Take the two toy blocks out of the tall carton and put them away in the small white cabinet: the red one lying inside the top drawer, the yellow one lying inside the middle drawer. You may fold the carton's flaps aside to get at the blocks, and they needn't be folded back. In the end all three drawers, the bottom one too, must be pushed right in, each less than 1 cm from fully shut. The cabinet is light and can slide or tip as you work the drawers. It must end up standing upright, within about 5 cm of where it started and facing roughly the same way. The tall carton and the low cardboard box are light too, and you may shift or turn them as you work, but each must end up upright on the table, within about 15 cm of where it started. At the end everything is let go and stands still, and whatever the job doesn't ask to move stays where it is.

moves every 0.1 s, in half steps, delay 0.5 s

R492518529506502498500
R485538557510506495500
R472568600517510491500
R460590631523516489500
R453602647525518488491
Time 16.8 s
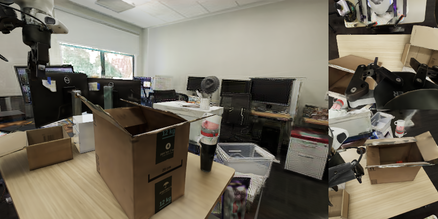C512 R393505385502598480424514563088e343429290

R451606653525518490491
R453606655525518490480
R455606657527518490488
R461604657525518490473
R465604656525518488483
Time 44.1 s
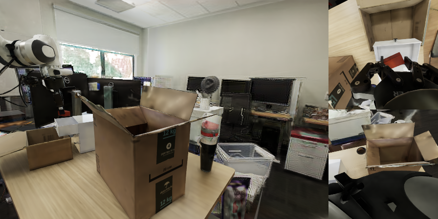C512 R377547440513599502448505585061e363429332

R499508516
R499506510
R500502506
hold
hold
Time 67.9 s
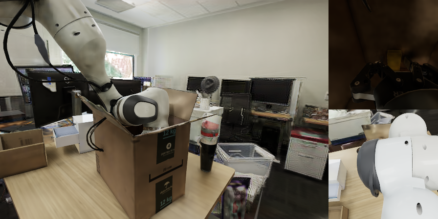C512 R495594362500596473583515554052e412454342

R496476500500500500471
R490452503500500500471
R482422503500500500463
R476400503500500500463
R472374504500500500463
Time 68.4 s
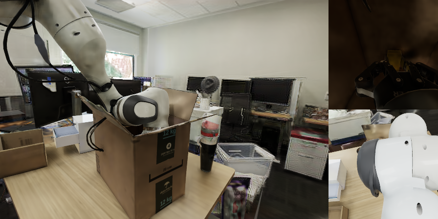C512 R496593362500596473583515554038e411454342

R470358504
R473338510500498500490
R479326513500494502490
R458340537510472505490
R440356562521452509490
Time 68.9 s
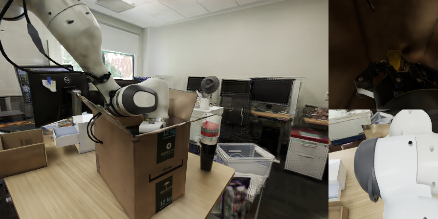C512 R495584363500596473583515554038e408449339

R409384586525438511490
R388404597525430513490
R372414598517432509490
R366418596508438506490
R365416592502446500490
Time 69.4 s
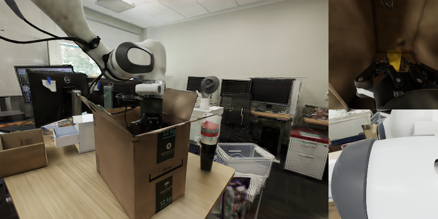C512 R491554366501597477578514561038e395437332

R365414590498452496490
R369412588494456492490
R375412584491458491490
R379416581489458489490
R383420581487458489490
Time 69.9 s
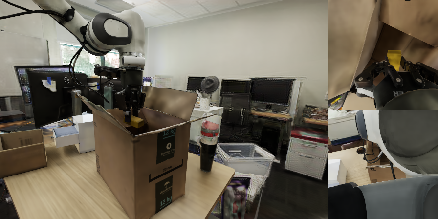C512 R468533388501599490542509590038e378429323

R381438587489454487490
R377454592489452487490
R375492592491452487490
R373520588493450486490
R381560579495452488490
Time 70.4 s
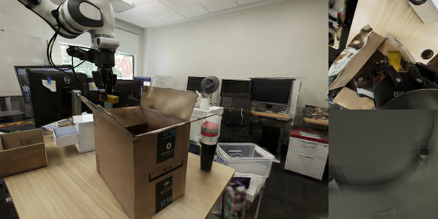C512 R443518404507599489518510598038e367427319

R388590573497454488490
R398620568501456490490
R404638564503458490490
R406646562504460492490
R403646560506460492490
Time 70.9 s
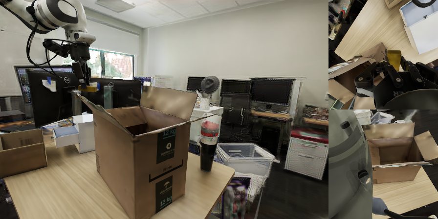C512 R415513421516598488487514598038e361426319

R402644562506462492490
R398644564508464494490
R407628560506468494490
R419612557506474496490
R451574545506484498490
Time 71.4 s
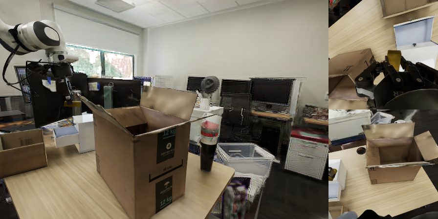C512 R393534430523597493459516590038e361427324

R474542536506494500490
R492518531506500500490
R500506530506502498490
R500504528506502498490
R500506526506502498490
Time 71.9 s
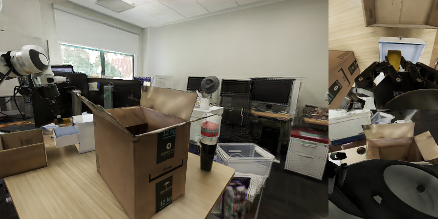C512 R374559437526596500439517578038e364431336

R497508522
R497508516
R498506508
R500502504
hold
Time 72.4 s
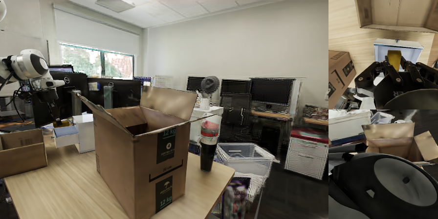C512 R373560439527596501438516577038e365432339

hold
hold
hold
hold
hold
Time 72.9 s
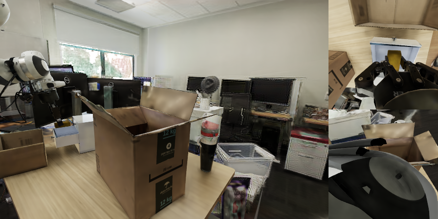C512 R373561442527596503439515578038e365433341

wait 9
R500500496
R500502496
R500502496
hold
hold
hold
hold
R509518509
R517536517
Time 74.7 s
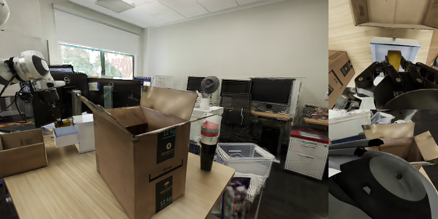C512 R373561441527596503439515578037e366433341

R517560519
R515580523
R507592522
R499594520
R495580520
R495564522
R495542522
R497526522
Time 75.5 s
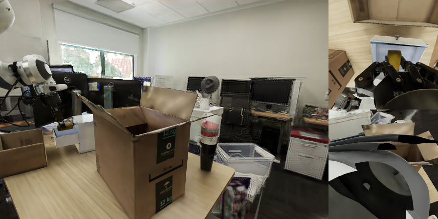C512 R376567442528596503438516577037e367435344

R497516522502504500514
R499512520502504500513
R499512518502502500513
R499512514500502502507
R499458510
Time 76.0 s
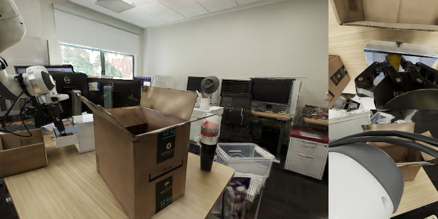C512 R376578441527596502438516577037e370439351

R500402506
R494384494
R489384479
R456420441492498506500
R428456410489498511500
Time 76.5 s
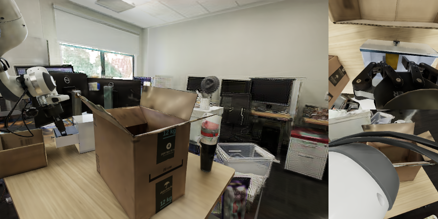C512 R375578444527596503439515578051e370439352

R419484395487498513492
R425496394489498513492
R457526418489498511494
R485552445491498511500
R500568466493500510500
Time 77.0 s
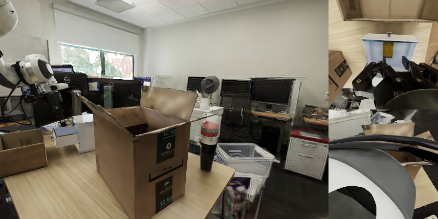C512 R372564446526597504440512579051e367435345

R505576482495500510500
R526558504500500504500
R545538523506498498500
R563520540511498491500
R571510550515498487500
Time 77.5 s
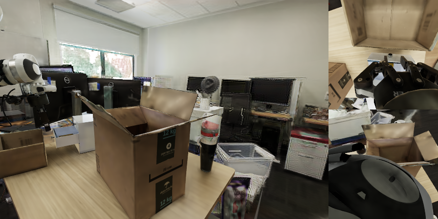C512 R361569434519598499440513579042e364433342

R575508556521496477500
R576508558526496468500
R567510554528496466500
R559510549526496468500
R546506539517498479500
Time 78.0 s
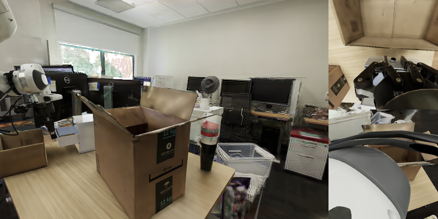C512 R368577437520598501439512579042e367437348

R536500534509498489500
R521496523
R513494515
R504496508
R500496502
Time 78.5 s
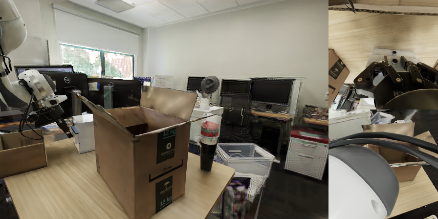C512 R383579447540590518439511578042e368440353

R502496502
R502496502
R502496502
R502496500
hold
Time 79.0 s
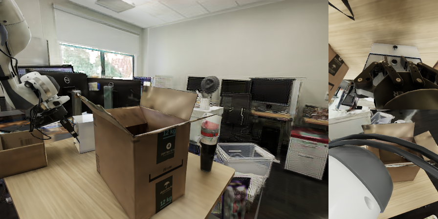C512 R385579450542589520439511579042e369441355

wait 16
R489482491
R479464485
R463438478498502506509
R450420467495502512509
R448420463491504517516
R453428459489502517509
R468456464491502513507
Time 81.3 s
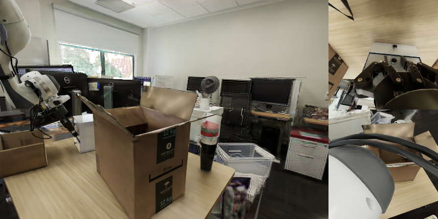C512 R385577451542588521439510578042e368440353

R480482471492502506500
R487500477492502504500
R489510481492504502500
R487510485492504502500
R487508489494504502500
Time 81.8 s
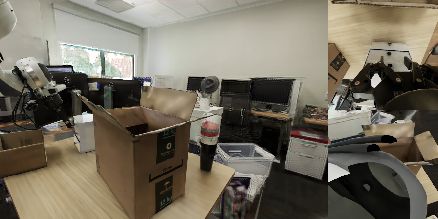C512 R379564449535591521438506578061e366434344

R488506493494502502500
R492504496
hold
hold
R502500504
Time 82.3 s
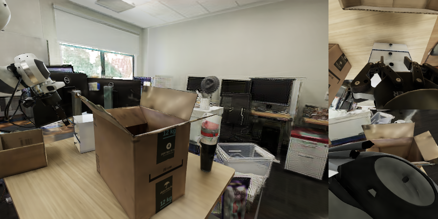C512 R378562446533592518438507578061e365433340

R502500504
R502500504
R500500504
R500500504
R500502504
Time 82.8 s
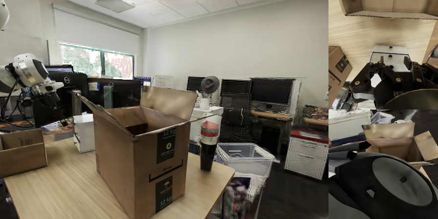C512 R377562445533593517439508579061e365433340

hold
hold
hold
hold
hold
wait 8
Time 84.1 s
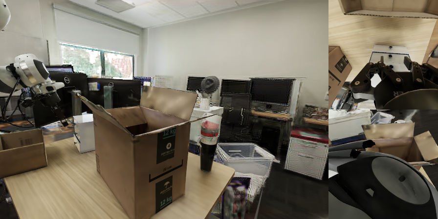C512 R377563445533593516439508579061e365433341

hold
hold
hold
hold
hold
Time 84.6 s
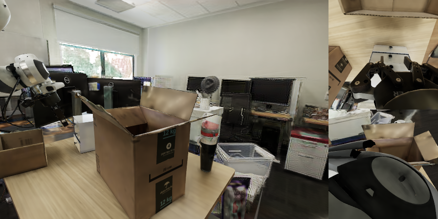C512 R377563445533593517439508579061e365433341

done
